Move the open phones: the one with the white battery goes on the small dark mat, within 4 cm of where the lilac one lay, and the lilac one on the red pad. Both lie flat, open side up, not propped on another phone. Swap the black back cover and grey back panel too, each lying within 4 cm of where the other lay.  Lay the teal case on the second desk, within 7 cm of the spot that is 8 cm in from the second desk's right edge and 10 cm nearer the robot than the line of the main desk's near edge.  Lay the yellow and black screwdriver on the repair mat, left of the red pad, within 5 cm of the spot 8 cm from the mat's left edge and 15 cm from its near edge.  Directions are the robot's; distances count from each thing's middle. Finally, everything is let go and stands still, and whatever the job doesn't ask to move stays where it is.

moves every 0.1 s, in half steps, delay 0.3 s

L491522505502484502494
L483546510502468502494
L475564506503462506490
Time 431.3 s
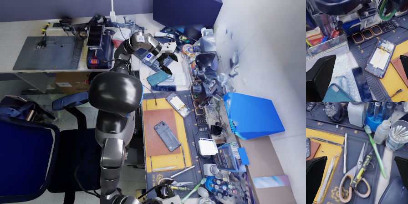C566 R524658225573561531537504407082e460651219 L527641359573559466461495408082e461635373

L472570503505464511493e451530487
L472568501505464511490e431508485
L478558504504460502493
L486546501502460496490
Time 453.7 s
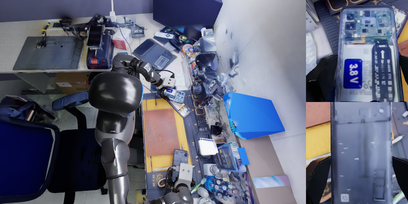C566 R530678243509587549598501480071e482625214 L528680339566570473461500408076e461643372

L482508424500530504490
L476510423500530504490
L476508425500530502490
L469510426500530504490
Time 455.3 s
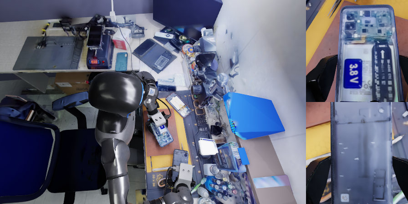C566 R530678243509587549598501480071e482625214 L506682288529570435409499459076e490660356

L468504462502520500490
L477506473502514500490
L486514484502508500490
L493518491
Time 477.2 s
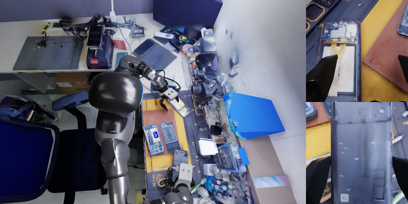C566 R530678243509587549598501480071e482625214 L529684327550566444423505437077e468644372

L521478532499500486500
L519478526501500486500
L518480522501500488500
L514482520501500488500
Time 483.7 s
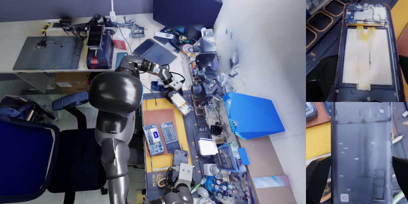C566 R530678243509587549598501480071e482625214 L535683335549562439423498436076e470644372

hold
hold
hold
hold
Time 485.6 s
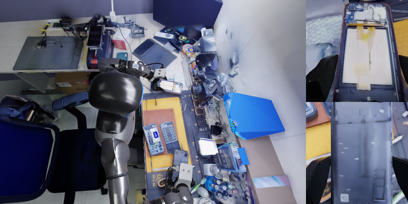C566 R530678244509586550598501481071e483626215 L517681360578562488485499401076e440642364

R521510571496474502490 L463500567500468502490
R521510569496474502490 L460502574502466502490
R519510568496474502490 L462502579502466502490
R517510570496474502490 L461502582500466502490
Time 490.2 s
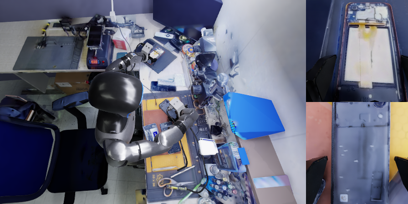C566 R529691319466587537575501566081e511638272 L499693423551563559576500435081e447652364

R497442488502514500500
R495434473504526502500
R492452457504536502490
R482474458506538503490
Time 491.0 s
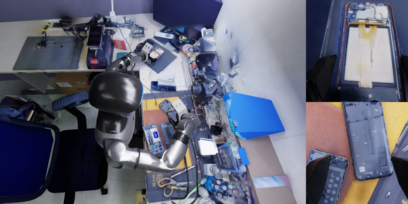C566 R528679306477586545591502541068e512634249 L498693423550563559576500435081e447651365

R497490453506542499492 L522442486500506498500
R500490458506538499495 L535432475498510498500
R504490464504532498500 L539434472498512498500
R504492464504530496500 L550458461498516496500
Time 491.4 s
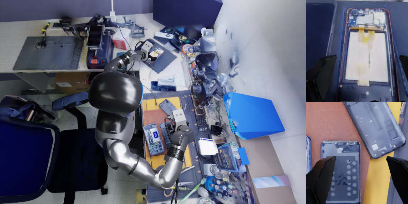C566 R527679296489585552599503516058e508635238 L500685422550563559575501434081e446649366

R504492464504530496500 L559480452498518498500
R504494462504532496500 L568490445498522498500
R505492474504524496500 L551498457498518500500
R505492472502524496495 L547500455498518500500
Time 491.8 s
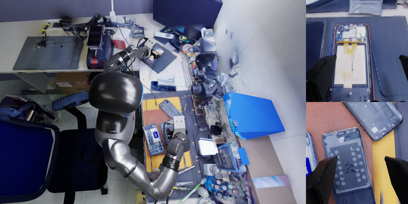C566 R527679291498584554600503500057e504637232 L507679417555563555570500429081e447646367

R505494466502526496495 L554498447500520500500
R505496456502530496500 L563496436500526500500
R505494468502522496500 L545498452498520500500
R507494471502524496500 L540500448498520502500
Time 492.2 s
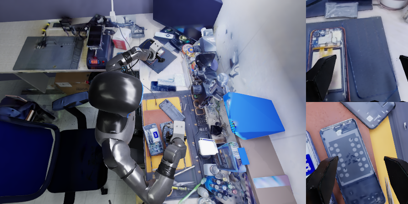C566 R526678286506584555599503485053e500638227 L516679409560564548561501421081e450647368

R507494467502528496500 L543498438498524500500
R505496456502532496500 L550496423498528500500
R505494466500522496500 L536498443498520500500
R505494466500522496500 L530498439498522500500
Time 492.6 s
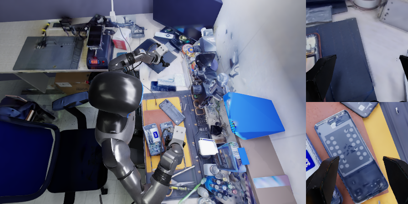C566 R526678280514583554596503471053e495639224 L523679400566565539551501414081e453647369

R506496460500528496500e467514487 L529498431500526500500
R503498452500534496500e457516484 L537494415500532500500
R505494466501522494500 L526494442500522498500
R506492464501524494500 L518496440498524500500
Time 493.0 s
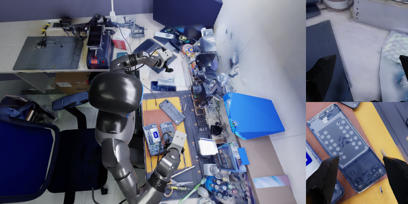C566 R526678274523582552589503455053e489641221 L529679388570566528536501407081e455647370

R505496454500530496500 L517496429498528500500
R501498452500532498500 L518496423498530500500
R504494446498536496500 L515494417498536500500
R504494440499540494500 L507496412498540500500
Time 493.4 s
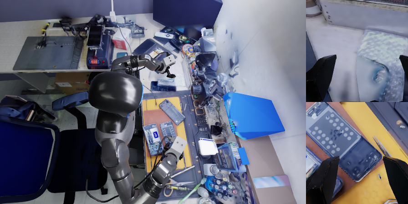C566 R526678268531581549582504442053e483643218 L532679377573566517522501402081e457647370

R501496450498532496500 L505494432498532498500e506506499
R503494448499534494500e459488486 L501496434500532498500
R502494440499540494500e453488487 L497494427500538500500
R499496430500546496500 L492496417500546500500
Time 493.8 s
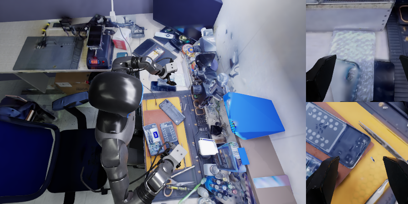C566 R526678260542581542568503427053e476643216 L533679364574567501502500400081e458646370

R503492430501548494500 L488496416500548500500
R503492428499548492500 L484496418500548498500
R503494428499550494500 L484494418500548498500
R502494426499550494500 L482494422500548498500
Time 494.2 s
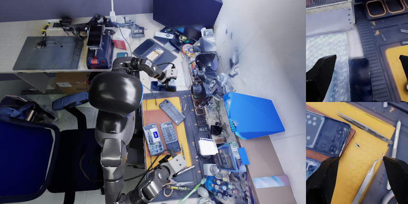C566 R525678251551580532550503414053e469643215 L532679353572568485480499402081e459646371

R500494426499550494500 L482496424500546498500
R497496447498532496500 L489494449498530498500
R499496452496528498500 L489494453498528498500
R497498451496530498500 L489494455498528498500
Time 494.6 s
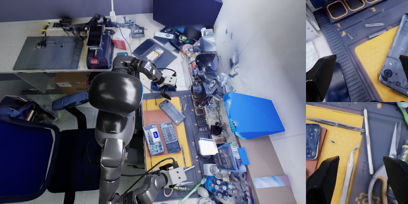C566 R525678239560578516523503403053e463644215 L528679340565568466453500411081e460644372

R493502451498532500500 L489494453500530498500
R494502465498522500500 L493496469500520498500
R493500467496518500500 L493496473498516498500
R493502469496518500500 L493496475498516498500
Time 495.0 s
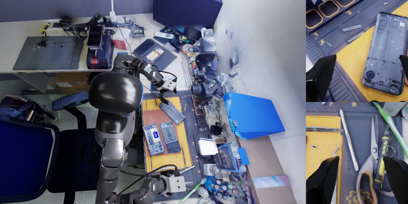C566 R526677233563577506507503400053e459645216 L526679333558568455440499420081e461642372

R491502467496518500500 L493494473498516498500
R493502471496516502500 L496494476498514498500
R493502471496514502500 L496494478498514498500
R493502473496514502500 L496494479500512498500
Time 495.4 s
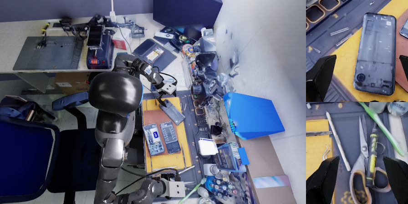C566 R525677229565576501498502400053e458646217 L525679329554568450433499426081e463642372

R493500473496514500500 L496496479500512498500
R492502477498512502500 L496494481498510498500
R492502481498508502500 L497496488498506498500
R491502485496506502500 L501494492e504492502
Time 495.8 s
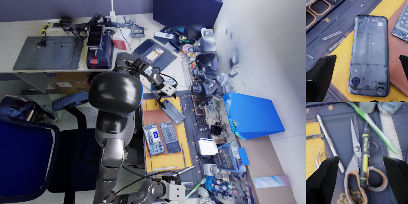C566 R525677226565576496491502400053e457646217 L524679326550568447428499431081e464641373

R493500487496504502500 L503496494e504492502
R493502489 L503496494
R493502491 L502496496
R495500491 L502496498
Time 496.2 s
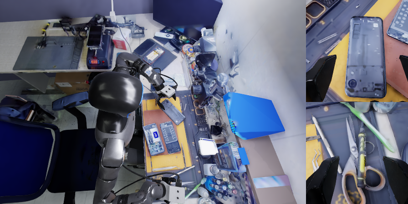C566 R525677225565576495488503401053e457646217 L523679325549568446426500433081e465640373

R497498494 L504496498
L504496498
L502498500
L500500500
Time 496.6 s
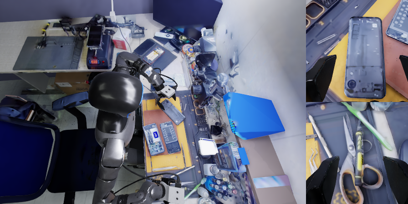C566 R525678224564576493487501401053e456646217 L523679325549568445426499433081e465640373

hold
hold
hold
hold
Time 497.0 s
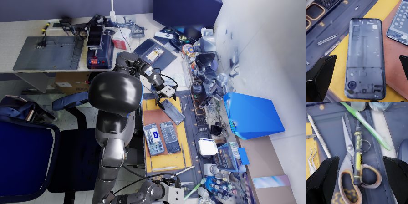C566 R524677224564576493487501401053e456646217 L523678325549567445426499433081e465640373

R512522499500500500480 L509520487
R520538500500500500480 L516534478500502500500
R522544498500500500488 L512542477
R512542497 L501548488502502504500
R508536499 L499544494
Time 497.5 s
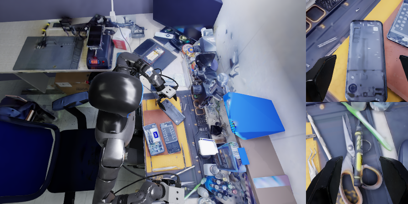C566 R526680224564576493488501401035e457647217 L526679322550566444426500433081e467642372

R506530501 L501534494
R506524501 L501528494
R504514502 L500516496
R504512502 L500514498
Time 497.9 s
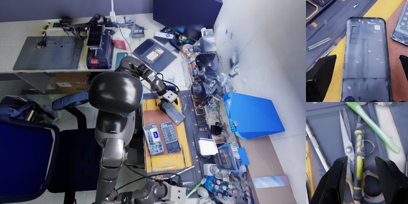C566 R527686224564577493488501401033e458650219 L526687321549567444426499433081e470646371

R504514502 L498512498
R504516502 L500514498
R504514502 L498512496
R502510504 L498510498
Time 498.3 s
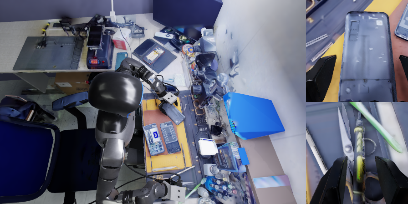C566 R528689224564577493488501401033e458651220 L527690321549568445426499433081e470648370

R502510504 L498508496
R502508504 L498506496
R502508502 L498504496
R502504502
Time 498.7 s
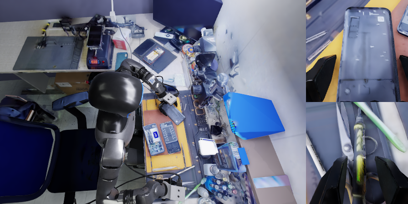C566 R528690224564577492488501401033e458652220 L527692321549567445426499433081e469649370

R500504504
R502502504500500500468 L498500496500504500460
R502502504500500500468 L498500496500502500460
R502500504500500500481 L498500498500502500460
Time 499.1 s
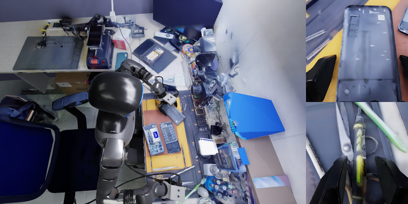C566 R528691224564577492487501401033e458652220 L527692321549568445426499433081e469649370

R500500502500500500487 L498500500500502500460
R500500502500500500487 L498500498500502500460
R500500502500498500487
hold
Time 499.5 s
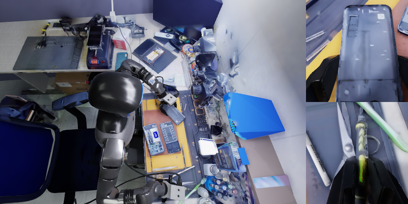C566 R528691224564577493487501401014e458652220 L527692320548567444425499434071e470649370

hold
hold
hold
R494496499 L500484500
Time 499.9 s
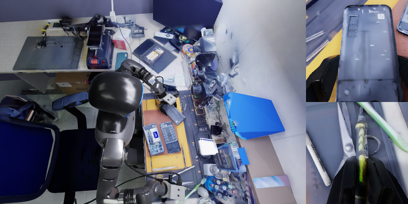C566 R528691224564577493488501401014e458652220 L526692320548567444425499434071e470649370

R488492501 L500468500
R488480501 L500444516500490500490
R492470501 L501432532500480500490
R498474500 L501444528498482500490
R498456504 L506462543496476498490
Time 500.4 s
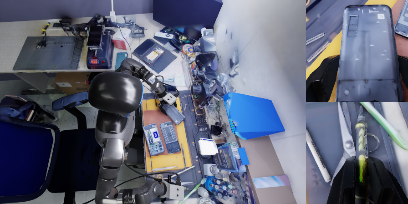C566 R526690225564577493489500401014e457651220 L526687322549569446426499432071e469646371

R497436506 L506480563498464496490
R499442508 L506488555500470496490
R502466536503490494490 L513480548499474492490
R506482563503482492490 L511486549499474494490
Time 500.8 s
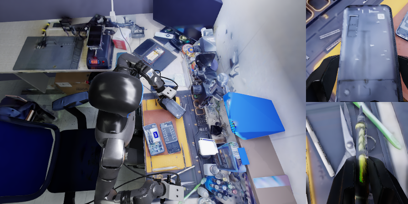C566 R526683225563577492488499401014e457650219 L524683329554570453436497423071e465642372

R508482581501478490490 L504492561500468496490
R504490559503486494490 L507492545500478496490
R502498561503486494490 L505494545500478498490
R503502569503482494490 L505496551500474498490
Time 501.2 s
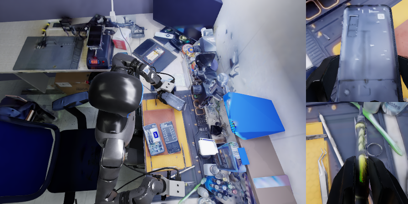C566 R527678233567574498497499400014e459649218 L525682337563568462449499414071e458641372

R505500585503478490490 L500498562500468500490
R502500559501486494490 L501498548502476500490
R500502560500486496490 L501496548502476500490
R501502568500482498490 L501498552500472500490
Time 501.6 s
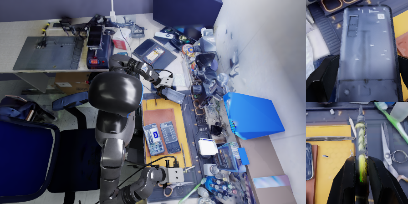C566 R528677245570571507509501400014e463652220 L525681345568568472462499408071e454642371

R501502585502478498490 L497500564500468500490
R498504560502484500490 L499500548500476500490
R494508562502484502490 L499498548500476500490
R493506572500482502490 L496498554500472500490
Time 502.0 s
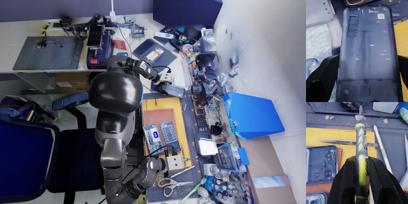C566 R529676258572568515520500402014e469656223 L525681354572568483477500403071e451643370

R495504588502478502490 L495500564500466500490
R492508561500484504490 L497500548500476500490
R490510561499486506490 L497500550500476502490
R491506569499484506490 L496498556500472500490
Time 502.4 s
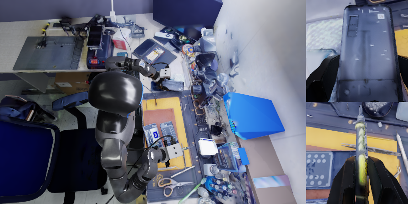C566 R529676269571567522529500404014e475659227 L524681361573568493490500400071e449643369

R491504588499478506490 L493498564500468500490
R492508559497484506490 L495498548500476500490
R490510561497484506490 L497498548500476500490
R491508569497482506490 L496498556500472500490
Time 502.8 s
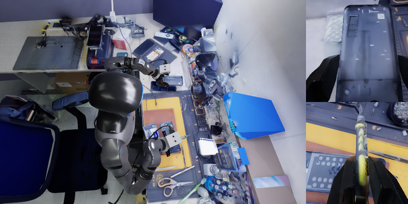C566 R528676282567568529539500408014e484662234 L524681369573568504506500400071e448644368

R491504588500478504490 L493498564500468500490
R492506559498486504490 L493500550500476500490
R492506559498486504490e533490534 L493498550500474500490
R495502568498484502490e538486540 L494498556500472500490
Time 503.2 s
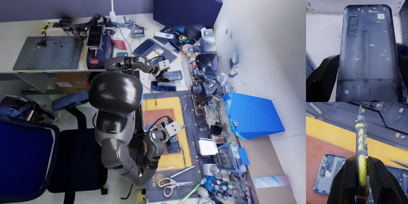C566 R527677294563570535549501413014e490662242 L523681377572568515520500402071e449645368

R493500586500482502490 L493498564500468500490
R492504561500486502490 L493500548500476502490
R496504560498488500490 L493498548500476500490
R495502570500486500490 L492496554500472500490
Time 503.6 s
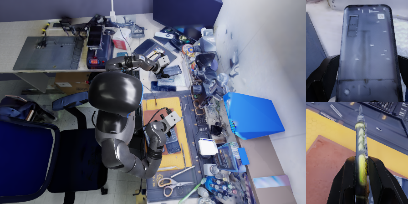C566 R527677304559570539555500417014e495661248 L523681384569568524533500406071e449646368

R493500588500482500490 L493496564500466500490
R496502560500488500490 L493496550500476500490
R496502560500488498490 L493498550502476502490
R495498570500486498490 L490498553502474502490
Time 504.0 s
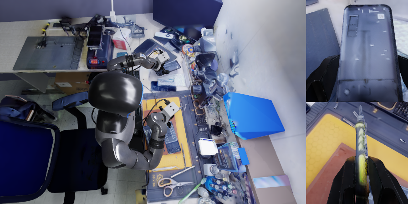C566 R526677316555571544562500422014e498660257 L523682392565568534547500412071e451647368

R493496588502482496490 L492498561500468500490
R496500560500488498490 L491500545500476500490
R499520552500490498490 L490502555500472500490
R496530556502490498490 L491504563500468500490
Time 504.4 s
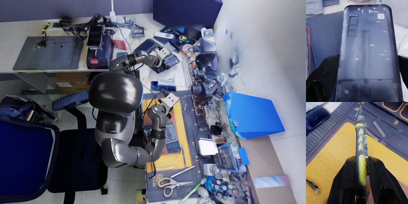C566 R525677328551570549569500427014e500658265 L522681400559568543559500419071e454648369

R496528554502490496490 L492504561500468500490
R499530532500494496490 L490522543502478502490
R498530516 L489532525502488502490
R497528512 L492532519502492502490
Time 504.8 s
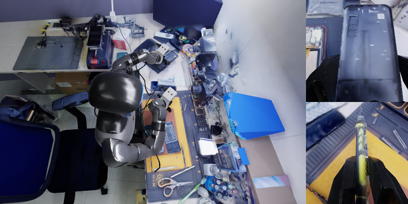C566 R525682336549570552573501431014e500656270 L522682409552568552571499430071e458649369

R495522510 L494528516502494500490
R497510510 L497516512
R497508510 L495512510
R497508508 L497510508
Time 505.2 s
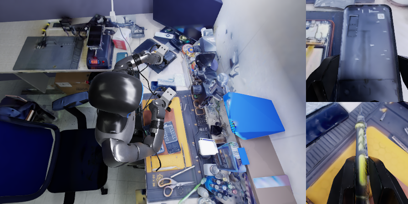C566 R525688337549571551573499432014e499657271 L521688411548569555575500434071e460650369

R495510508 L497514506
R495508508 L497514506
R497508508 L497512506
R497508508 L497512508
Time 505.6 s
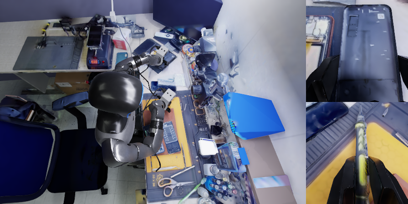C566 R525691337549571552573499432014e499658271 L521691412548568555575500434071e460652368

R497504508502498498518 L497506508502498500514
R497498508502498498518 L495502508502498500511
R497494510502498498514 L497498506500498500509
R497496508 L497498506
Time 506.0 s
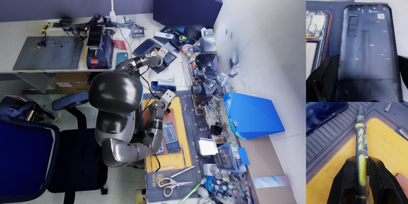C566 R525693337549570552573499432022e498658270 L521693412548568555576500434075e461653368

R497496508 L497498506
R495494510 L498498504
R497494508 L498496504
R497496506 L500496504
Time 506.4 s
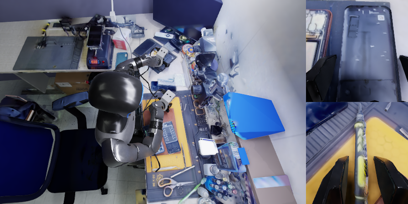C566 R525693337549570552573499432030e498658271 L520694412547568555576500435080e461653368

R500496504 L498498504
hold
hold
hold
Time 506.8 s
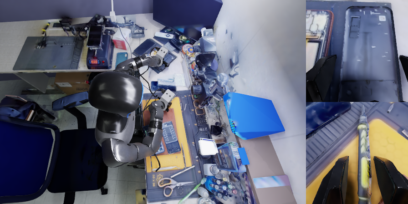C566 R524693338549570552574500432030e498658271 L520693413547568556576501435080e461653368

hold
R500484500 L502490498
R500468500 L502480498
R498450480502500502512 L504472496
R498442462502502502512 L502468496
R498446460502502502507 L502474496
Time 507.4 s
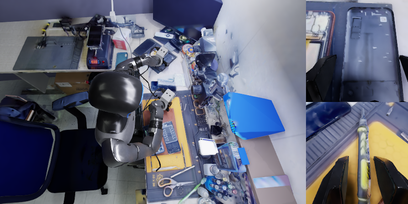C566 R525690338550569553574498432030e499658270 L520692413547568556576500435081e460652368

R497464447502502502524 L495462487500506500500
R499482430502502502523 L490446481502512498500
R500486418502502500513 L486432476502516496500
R495486447 L496446481501512494500
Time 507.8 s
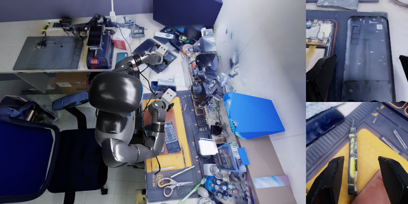C566 R525681332550569553573499432051e500657265 L520687412547568555576501435081e459650369

R495486447504500500514e484512456 L491458475501516494500
R499488436504502500514e479512446 L479466468503522494500
R503488416502504500508 L472464459503528494500
R500488444 L483468470503520494500
